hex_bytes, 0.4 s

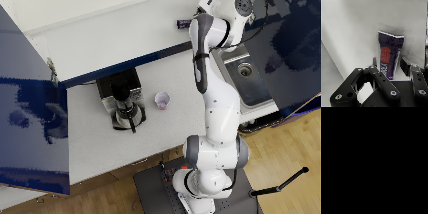R 153 1017 756, -31 84 45, 8 49 -87, 52. Camera 1693, 0 94 34, 100 0 0

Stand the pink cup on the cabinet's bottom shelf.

8018017FA7F37FD800523
